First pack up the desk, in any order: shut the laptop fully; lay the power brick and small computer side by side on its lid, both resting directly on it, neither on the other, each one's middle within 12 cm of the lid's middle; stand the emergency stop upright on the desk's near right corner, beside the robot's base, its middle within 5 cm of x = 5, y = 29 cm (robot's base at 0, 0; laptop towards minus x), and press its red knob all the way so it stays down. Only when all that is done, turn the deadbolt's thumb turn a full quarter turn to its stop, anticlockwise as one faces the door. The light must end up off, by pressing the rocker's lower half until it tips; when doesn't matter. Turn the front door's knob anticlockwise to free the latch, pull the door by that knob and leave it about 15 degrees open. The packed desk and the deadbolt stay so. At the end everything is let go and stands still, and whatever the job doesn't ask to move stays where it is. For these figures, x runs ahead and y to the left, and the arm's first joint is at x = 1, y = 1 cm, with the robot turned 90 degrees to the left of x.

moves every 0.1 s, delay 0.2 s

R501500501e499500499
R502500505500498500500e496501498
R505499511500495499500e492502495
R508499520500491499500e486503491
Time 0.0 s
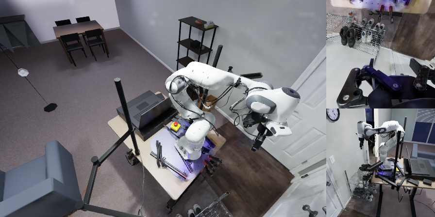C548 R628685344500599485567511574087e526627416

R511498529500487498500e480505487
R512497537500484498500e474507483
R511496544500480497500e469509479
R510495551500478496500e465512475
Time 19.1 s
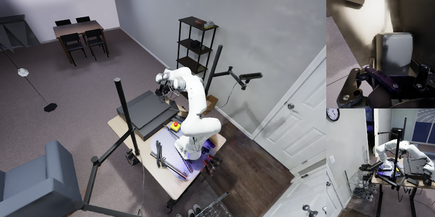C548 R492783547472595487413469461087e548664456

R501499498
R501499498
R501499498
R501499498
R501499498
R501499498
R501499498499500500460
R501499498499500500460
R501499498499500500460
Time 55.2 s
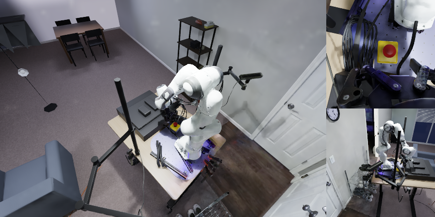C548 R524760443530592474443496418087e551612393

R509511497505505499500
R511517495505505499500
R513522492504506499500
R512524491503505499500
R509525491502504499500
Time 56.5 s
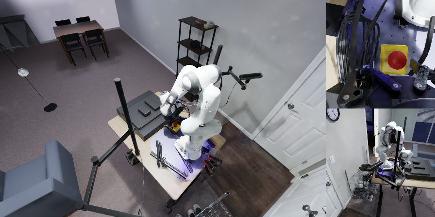C548 R530773441530593478441500419087e552614404

R502505496501504499500
R502504497501503499500
R502504497501503499500
R501504496501503499500
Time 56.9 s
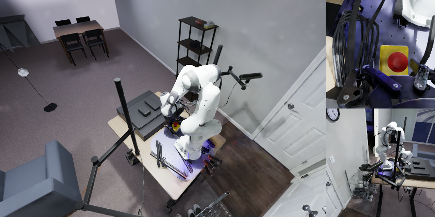C548 R530775440530593477441499419087e552615407

R501504496501503499500
R501504496
R500503497
R500501498
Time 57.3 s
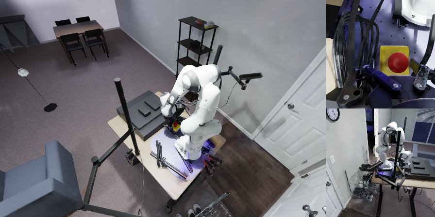C548 R530775440530593478439501421087e552615407

hold
hold
hold
R499499500500500500460
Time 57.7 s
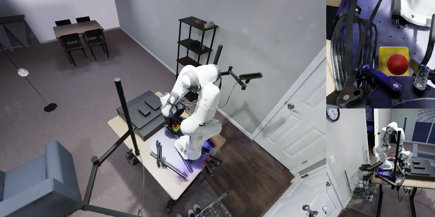C548 R531776439530593477438501421087e552615408

R499499500500500500460
R500499500500500500460
R500499500500500500460
R500499500500500500460
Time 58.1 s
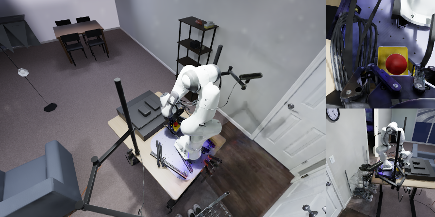C548 R530776439530593477439501421070e552615408

R500499500500500500460
R500499500500500500460
hold
hold
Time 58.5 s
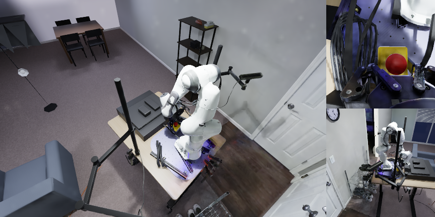C548 R530776439530593477439501421069e552615408

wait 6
R500487500
R500474500
R501450500
R503429501
R507412503503499499490
R509403503506501500490
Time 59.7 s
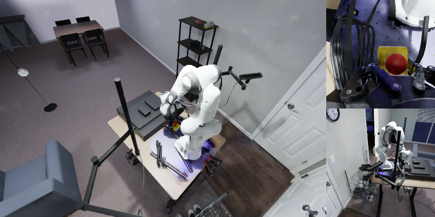C548 R529771438528592474436498423069e552614400

R516405501509508502490
R522410498511515504490
R529422496512521506490
R534433493513526508490
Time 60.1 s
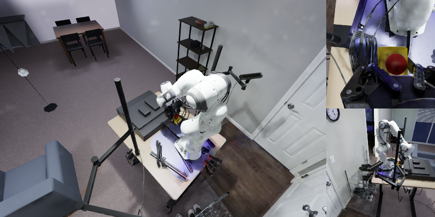C548 R531745439527593476431502427069e554612370

R535441492514529508490
R536444492515531508490
R537445493515533507490
R537444493516534507490
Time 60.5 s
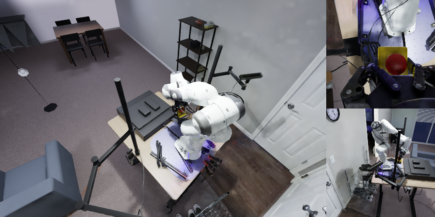C548 R539725439515597483415504447069e559620342

R539448493515535506490
R541453492514536505490
R545464490513537503490
R550472489511538501490
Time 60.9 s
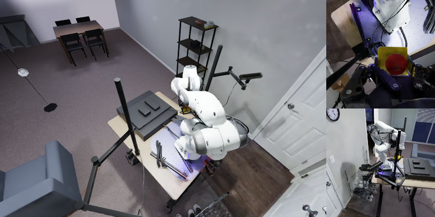C548 R549710437504600494402502478069e557634323

R556481487509538499490
R561487485508538497490
R567492481505539497490
R570495477503539497490
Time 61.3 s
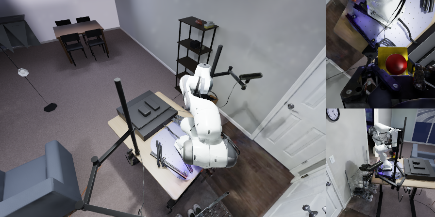C548 R561702435499600504401499514069e547646315

R576500470499539498490
R580504465496538500490
R578518465493534503490
R576529468490531506490
